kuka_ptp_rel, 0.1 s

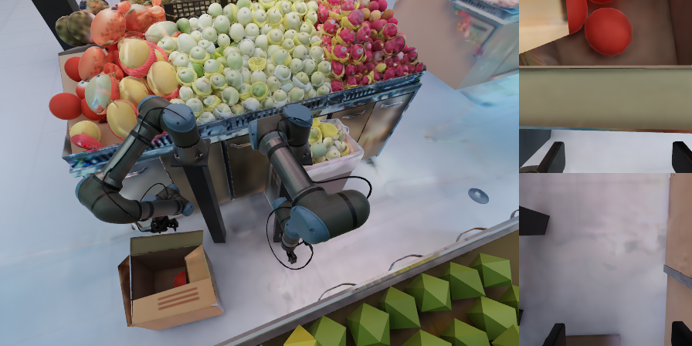R joints -250 -175 -128 32 89 -89, -338 -214 655, 0 -1 -100, -94 -33 0, 87. L joints 53 -203 -105 42 95 -46, -143 484 483, -13 -1 -99, -15 99 1, 88. Camera -745 -70 1891, 59 -1 -80, -1 -100 0

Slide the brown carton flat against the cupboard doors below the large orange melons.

R: GRIP(87.6)
L: PTP_REL {A1 0.23, A2 -0.13, A3 0.45, A4 -0.16, A5 0.24, A6 0.26}
